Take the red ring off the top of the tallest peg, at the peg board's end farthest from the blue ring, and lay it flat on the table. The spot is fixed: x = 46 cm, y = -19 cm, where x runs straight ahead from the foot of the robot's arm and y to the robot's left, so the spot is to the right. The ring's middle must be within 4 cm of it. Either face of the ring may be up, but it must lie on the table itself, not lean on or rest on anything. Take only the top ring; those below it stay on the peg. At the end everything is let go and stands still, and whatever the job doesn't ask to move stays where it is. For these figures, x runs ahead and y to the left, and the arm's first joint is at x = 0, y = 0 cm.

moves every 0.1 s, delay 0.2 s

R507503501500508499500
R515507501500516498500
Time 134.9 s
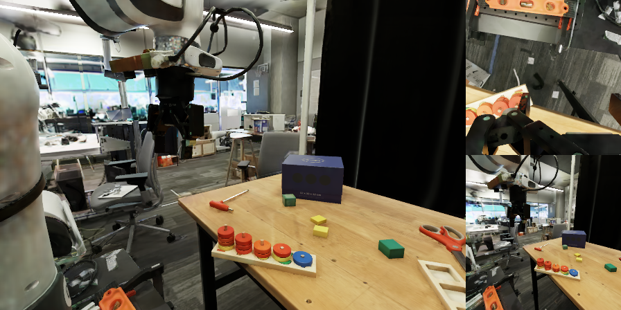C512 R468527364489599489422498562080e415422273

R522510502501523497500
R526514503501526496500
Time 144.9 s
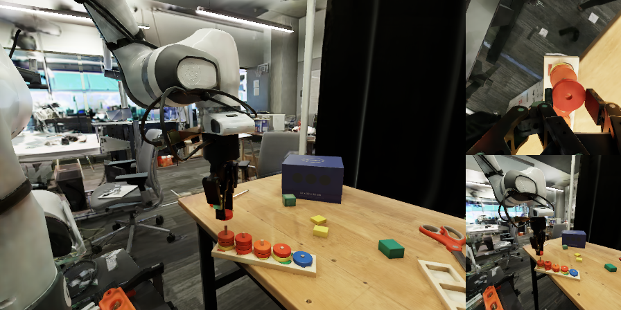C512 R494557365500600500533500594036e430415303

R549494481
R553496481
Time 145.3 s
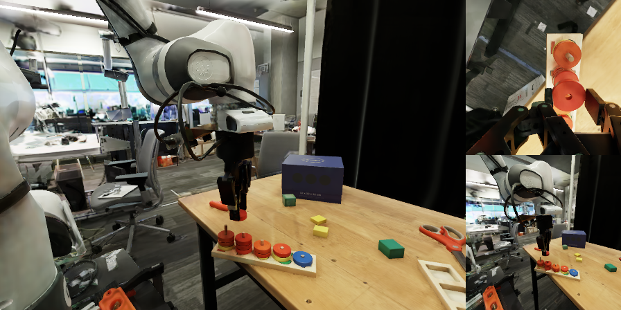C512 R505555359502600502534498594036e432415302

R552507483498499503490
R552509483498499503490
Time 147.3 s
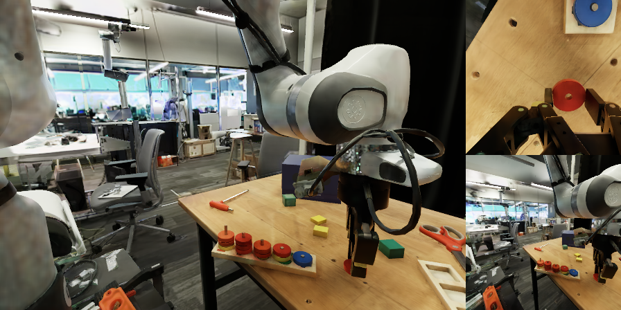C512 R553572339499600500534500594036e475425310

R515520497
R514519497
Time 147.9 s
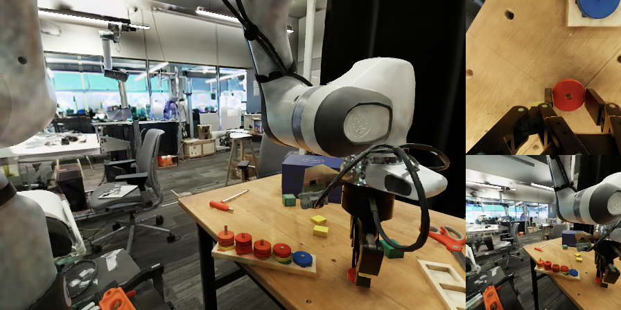C512 R554576339499600500534500594036e479427311

R510510498
R509510498
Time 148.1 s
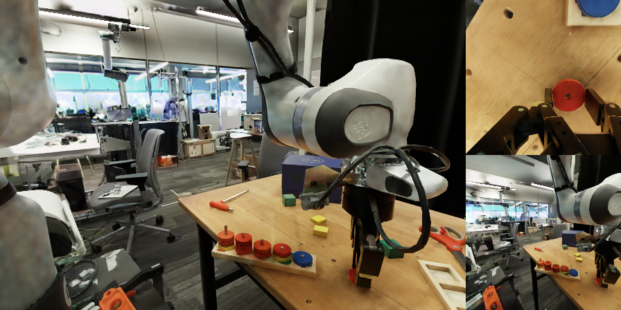C512 R554576339499600500534500594036e479427311

R508510498
R505508499
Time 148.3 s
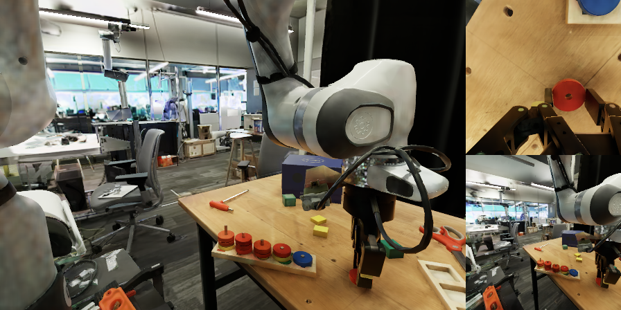C512 R555576338500600500533500594036e480427311

R503504501
R501501502
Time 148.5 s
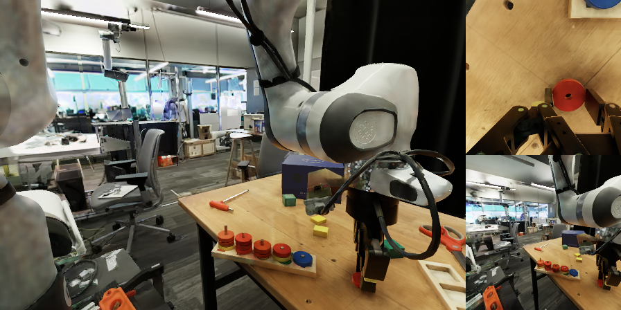C512 R556578338500600500532500595036e482428311

R499499502
R498499502
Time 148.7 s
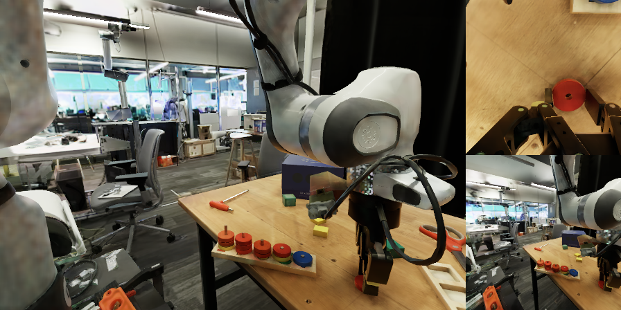C512 R557579338500600500532500595036e482429311

R498499502
R498499502
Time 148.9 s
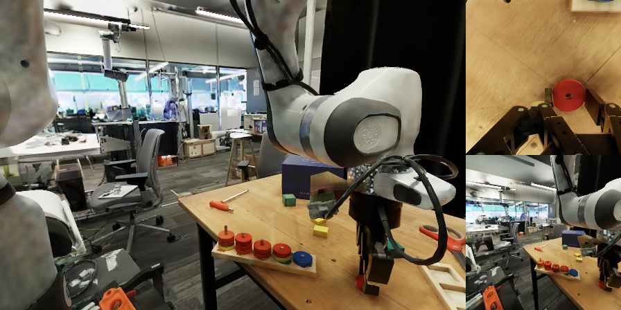C512 R557579338500600500532500595036e482429311

R498499501
hold
hold
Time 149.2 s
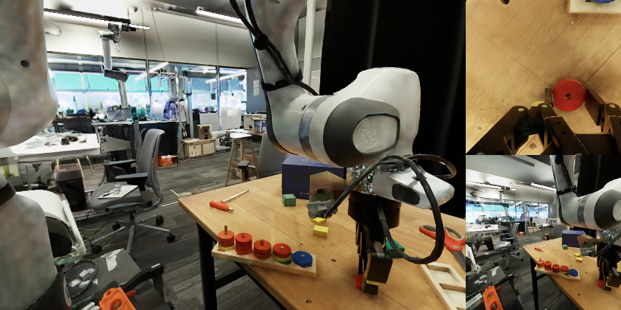C512 R557579338500600500533500595036e482429311

R499499499
hold
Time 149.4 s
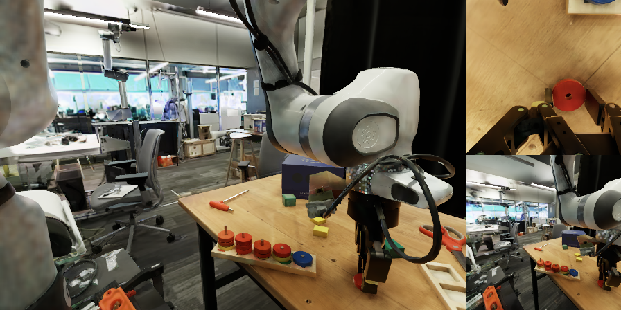C512 R557579338500600500533500594036e482429311

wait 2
R498499499500500500518
R498499499500500500518
R498499499500500500518
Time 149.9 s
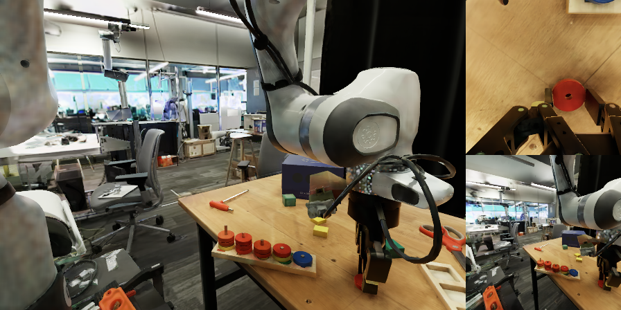C512 R557579338500600500533500594036e482429311

R498499499500500500512
hold
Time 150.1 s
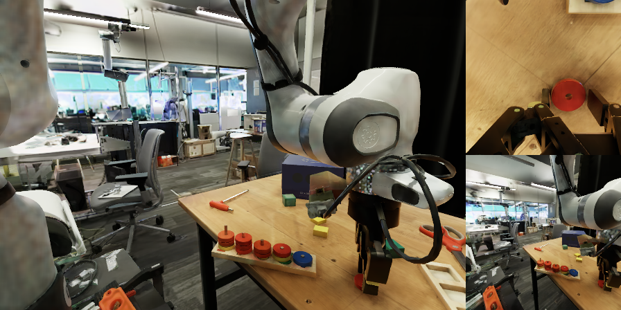C512 R557579338500600500533500594050e482429311

hold
hold
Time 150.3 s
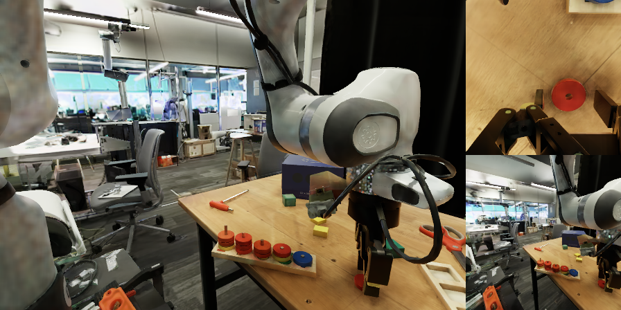C512 R557579338500600500533500594054e482429311

hold
hold
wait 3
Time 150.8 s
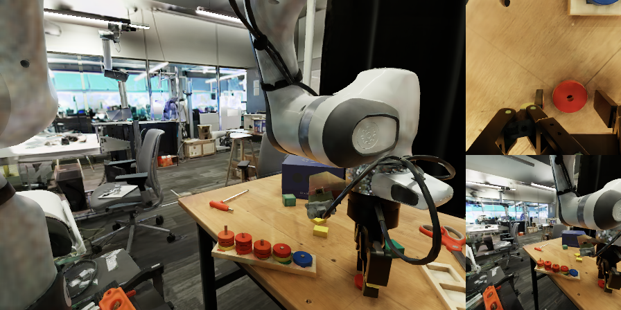C512 R557579338500600500533500594054e482429311

R500482500
R500465500
R499444500
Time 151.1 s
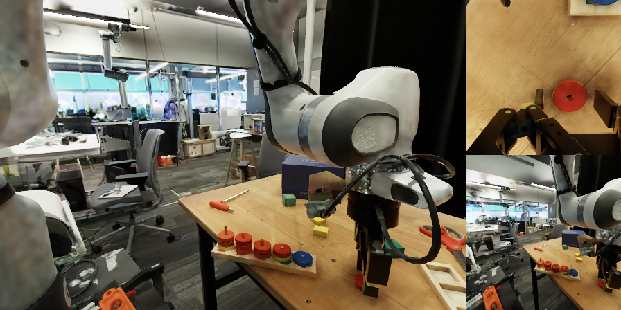C512 R557578338500600500533500594054e481428311

R497429500
R495444500
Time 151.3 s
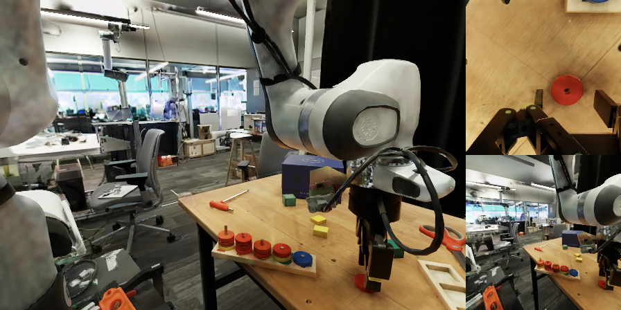C512 R558573338501600500533500594054e478426310

R494464501
R493486501
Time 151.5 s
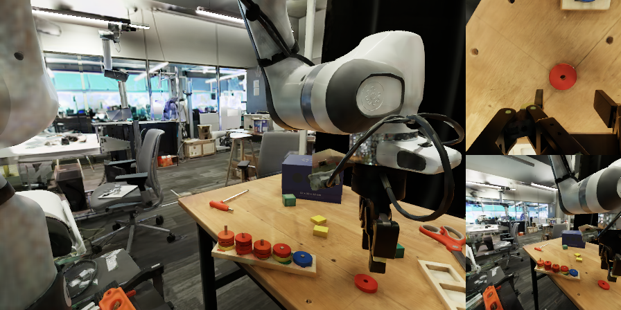C512 R559562338502600499533500594054e472422308

R493500501501500503500
R495505502501500503500
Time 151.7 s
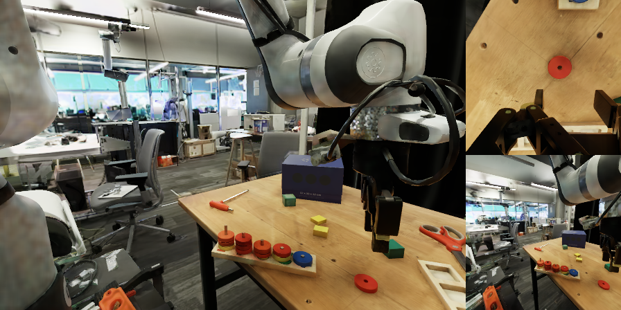C512 R558557338503600499533500594054e468421307

R498504502
R501502503
